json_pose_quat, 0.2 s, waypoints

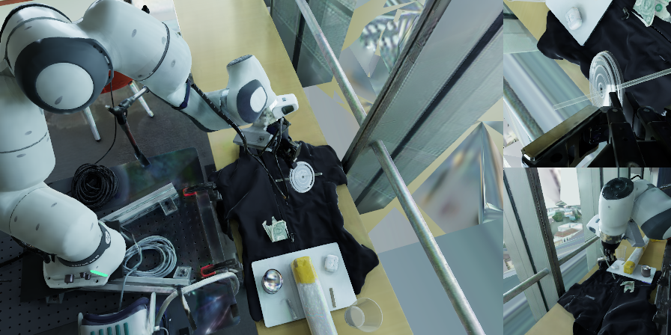R 589 96 267, 32 -50 -81, -52 62 -59, 7. Camera 361 -319 1133, 11 44 -89, 97 -25 0
{"arm": {"position": [0.589, 0.096, 0.267], "rotation": [0.074, -0.312, 0.898, -0.302], "gripper": 0.007}}

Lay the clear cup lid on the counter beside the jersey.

{"arm": {"position": [0.570, 0.184, 0.263], "rotation": [0.060, -0.343, 0.905, -0.244], "gripper": 0.000}}
